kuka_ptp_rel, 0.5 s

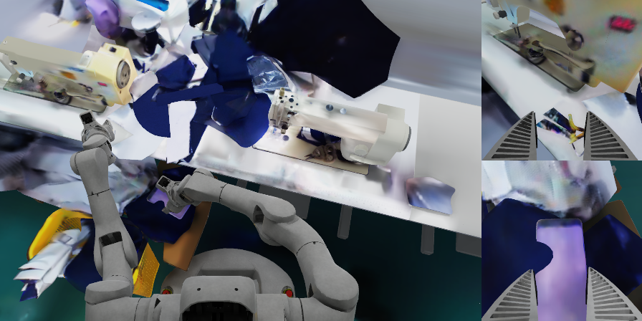R joints 3 6 -83 -56 61 -54 -9, 466 225 -144, 20 34 -92, 86 -51 0, 73. L joints 27 10 -17 -96 -24 73 27, 684 485 59, 65 34 -68, 46 -89 -1, 73. Camera -47 -30 1289, 44 -1 -90, 0 -100 1

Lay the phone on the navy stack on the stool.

R: PTP_REL {A1 -0.18, A2 -0.46, A3 0.02, A4 -0.38, A5 0.04, A6 0.36, A7 0.08}
R: GRIP(91.8)
L: PTP_REL {A1 -0.03, A2 0.07, A3 0.00, A4 0.13, A5 0.05, A6 -0.08, A7 -0.13}
L: GRIP(73.8)
